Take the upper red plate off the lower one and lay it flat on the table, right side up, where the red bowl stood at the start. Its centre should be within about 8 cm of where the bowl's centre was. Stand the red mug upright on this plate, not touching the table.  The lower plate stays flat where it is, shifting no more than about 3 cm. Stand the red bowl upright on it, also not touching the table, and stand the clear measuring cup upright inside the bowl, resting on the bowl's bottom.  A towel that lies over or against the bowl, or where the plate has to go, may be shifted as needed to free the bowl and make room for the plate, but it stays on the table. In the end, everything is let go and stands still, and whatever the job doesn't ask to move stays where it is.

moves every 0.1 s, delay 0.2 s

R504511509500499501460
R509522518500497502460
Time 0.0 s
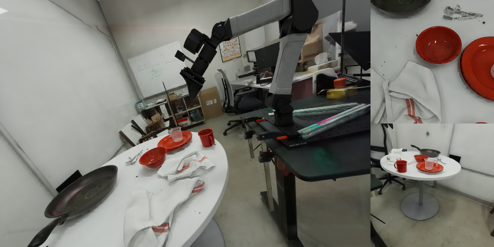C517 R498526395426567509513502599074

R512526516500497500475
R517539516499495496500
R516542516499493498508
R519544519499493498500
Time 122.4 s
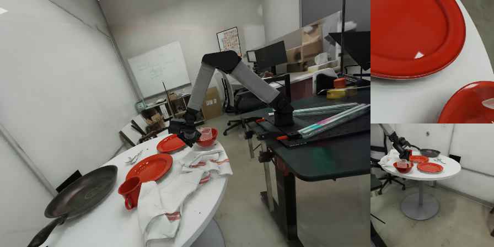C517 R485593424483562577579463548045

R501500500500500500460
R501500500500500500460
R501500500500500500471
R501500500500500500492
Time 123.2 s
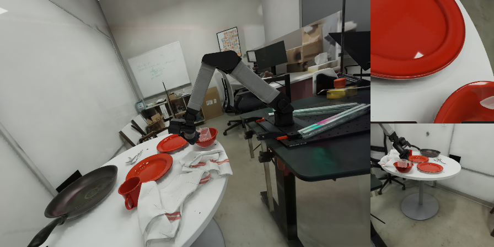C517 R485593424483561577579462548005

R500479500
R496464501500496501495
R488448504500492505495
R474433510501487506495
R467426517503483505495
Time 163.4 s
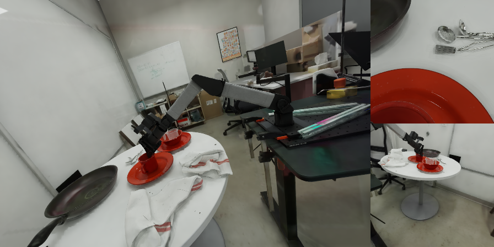C517 R419586410421557523529501596035

R494463501501501504500
R493451501501500505500
R491439501501500506500
R489428501501500508500
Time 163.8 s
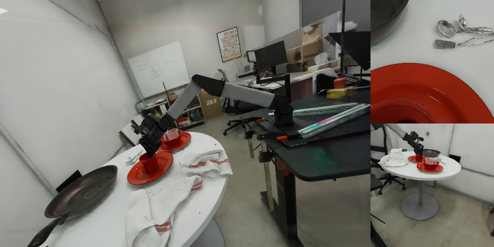C517 R421587410423560523529500596035

R486428501502500511500
R497426504502497511500
R511429506501493509500
R524440510501486504475
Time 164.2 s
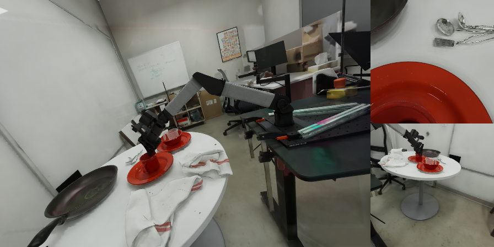C517 R421582410425563522529500596035

R530453513501481501475
R533467512501476498489
R535478509500473496509
R533481505500471496500
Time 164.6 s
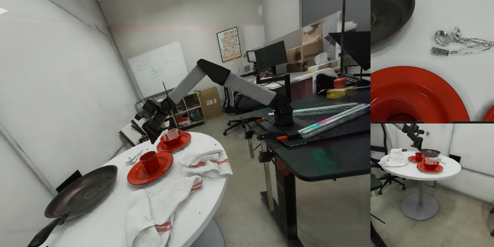C517 R429571415424563514518500598006

R532478503500470497500
R528474503501471500500
R523471502501473502500
R517470502502477504500
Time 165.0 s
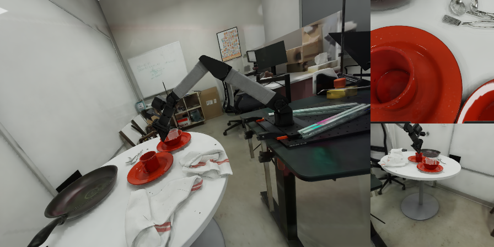C517 R442575420432573494494503600009

R512469501502481505500
R506467502503485507500
R502465503503488508500
R500464504503491509500
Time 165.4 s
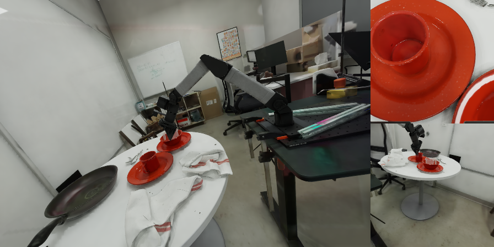C517 R452577421440577479475507597009

R499464504503492509500
R499464504503493508500
R501465504503494507500
R500465505503494507500
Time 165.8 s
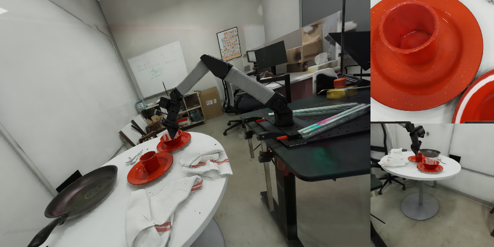C517 R455577422443577474467508594009

R496464505503496508500
R492463505503497509500
R490462504504498510500
R489462503503498509500
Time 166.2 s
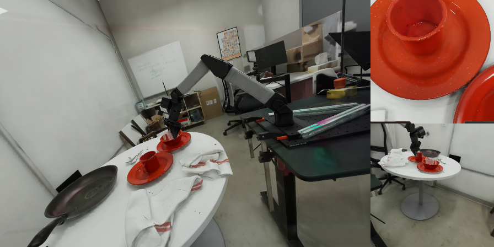C517 R458578422446578470463509592009

R490463503503499509500
R490463503503499509500
R491467503503500508500
R492476503502500506500
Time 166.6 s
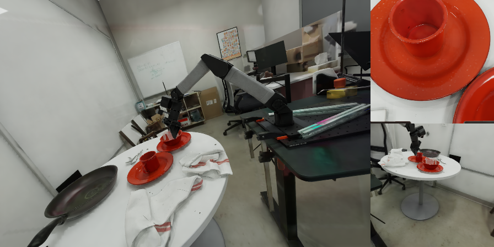C517 R457575422445578470462508592009

R496489502501500503500
hold
R502507500
R501507500
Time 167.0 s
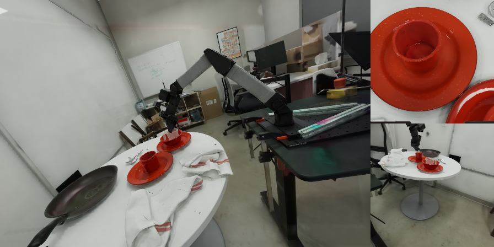C517 R455566423439574472461503592009

R502507499
R502507499
R502507499
R502507499
R502507499
R502507499
R502507499
R499520497
R496532495500502499500
R495546491499503497500
R497556488498504494500
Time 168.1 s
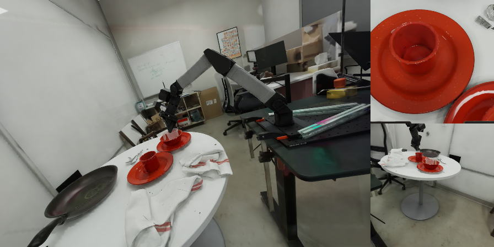C517 R453567424437572473461500592009

R499551487497504493500
R500553484497503493500
R498551486498504494500
R500541488498503494500
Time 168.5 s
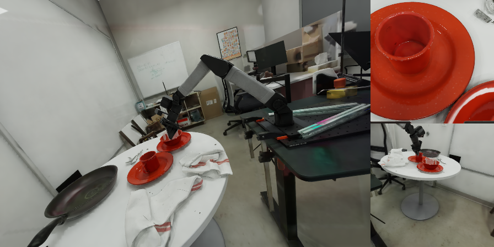C517 R451578423435572475463500593009

R503542488498503493500
R502540490499503495500
R502534491499502495500
R505534489498502494500
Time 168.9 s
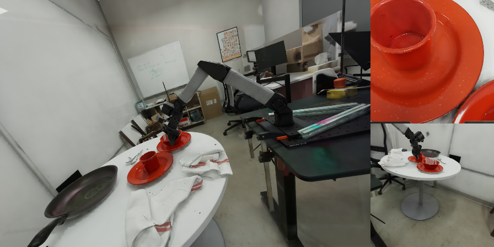C517 R449587422435572476466500594009

R504533490498502495500
R501527489499502495500
R500524487498501494500
R497519486499501495500
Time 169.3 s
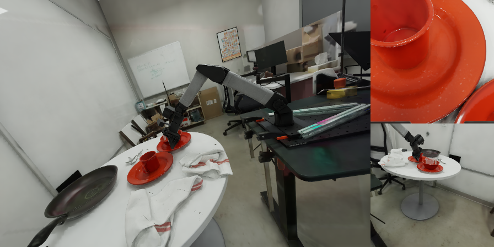C517 R448592422434572477467500594009

R494514487499501496500
R491510489500501497500
R488506491
R487505491
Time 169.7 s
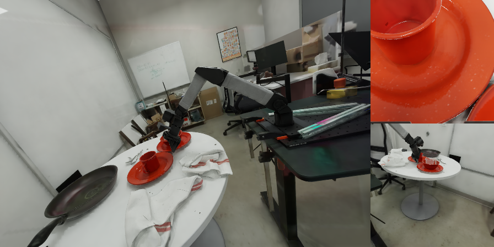C517 R449596420436573476467502594009

R488505491
R491506492
R494507493
R496507494
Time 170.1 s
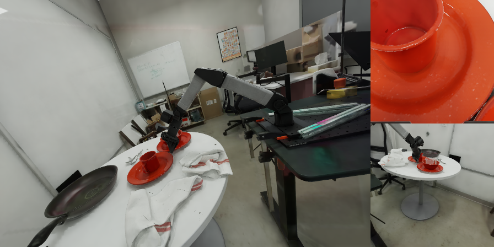C517 R446596418436573477467502594009

R496507495
R496507494
R497506495
R499506495
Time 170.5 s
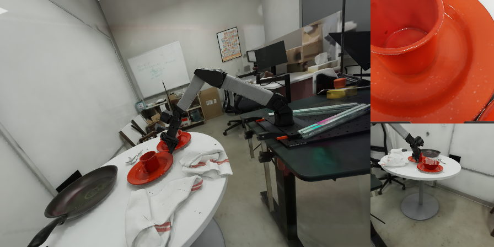C517 R445596418436574477468502595009

R501506496
R502506497
R502506498
R502506498
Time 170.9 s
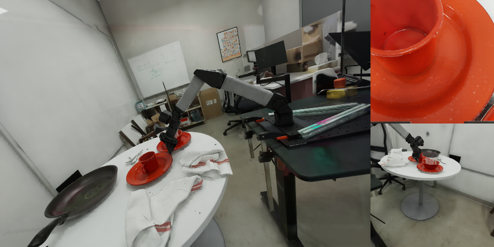C517 R444596417436574478468501595009

R503506498
R503506498
R503506498
R503506498
R503506498
R503506498
R503505498
R505494499
R506483500
R510467501499501500500
R506446506501503505500
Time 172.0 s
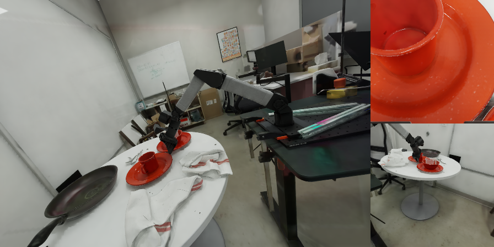C517 R445597417438575477468503595009

R512425509502508508540
R503421512503508511540
R492423515504506513537
R499420515504509513515
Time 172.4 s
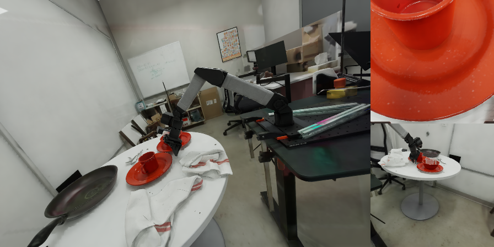C517 R453595414444579476471509595045

R515419513503512512500
R513425513503511511500
R512415514504512514500
R506430515504510513500
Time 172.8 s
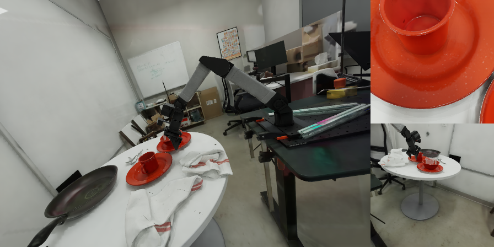C517 R457586413441578479477508597060

R516427514504512512500
R523421514504514512500
R518428514504512512500
R520421515504513513500
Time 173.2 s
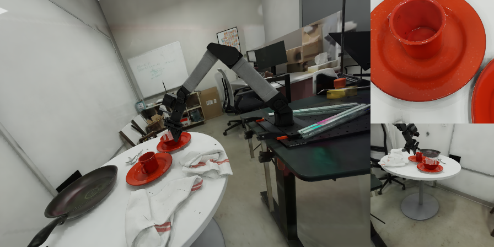C517 R461574413437577485484506599060

R527420515503515512500
R525435514503513510500
R525428515504514512500
R530426514503516511500
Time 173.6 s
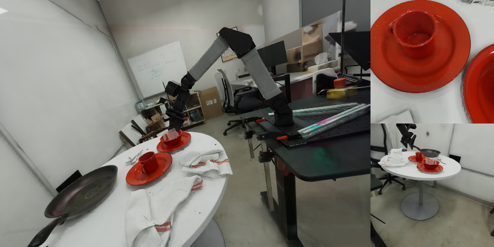C517 R468560413434575492494505600060

R527437513503513510500
R514447514504510511500
R509462513503506509500
R508471512502505507500
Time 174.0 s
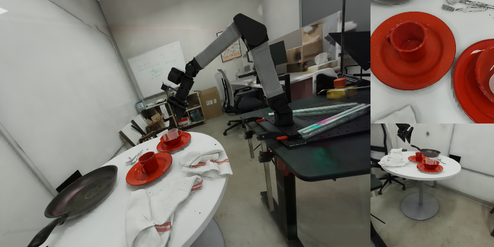C517 R475547414430572501504504600060

R507471511502504508500
R506471511503504508500
R506472508503503508500
R503474504503501507500
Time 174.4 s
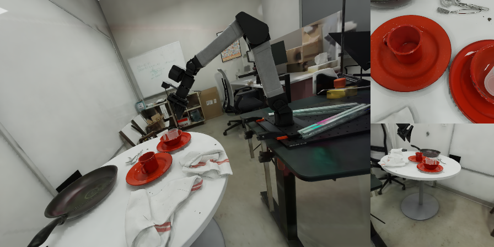C517 R476547415431572502507504600060

R500482502502500505500
R499492501
R499499501
hold
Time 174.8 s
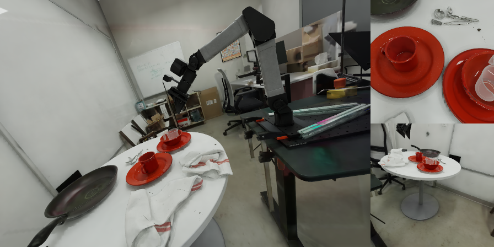C517 R477540417427568505509502600060

hold
hold
hold
hold
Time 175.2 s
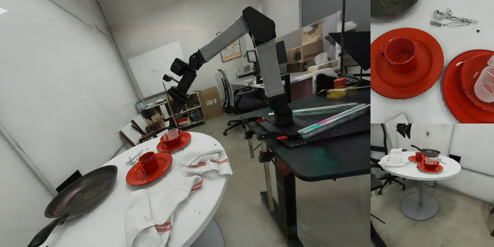C517 R477540417426567505509502600060

hold
hold
hold
hold
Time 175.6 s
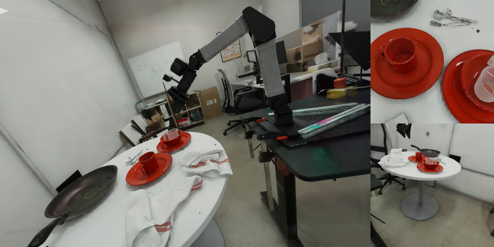C517 R477540417426567505509502600060

hold
hold
hold
hold
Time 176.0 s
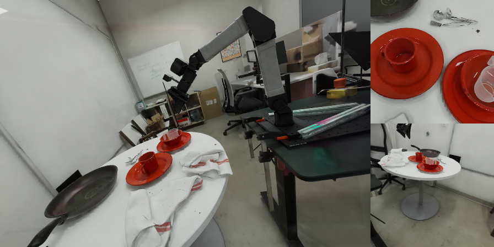C517 R477540417426567505509502600060

hold
hold
hold
hold
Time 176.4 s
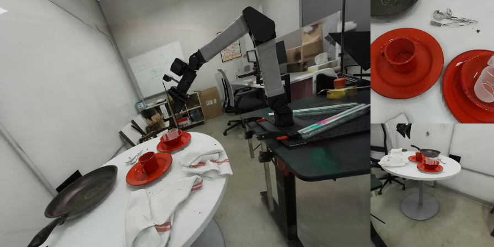C517 R477540417426567505509502600060

done
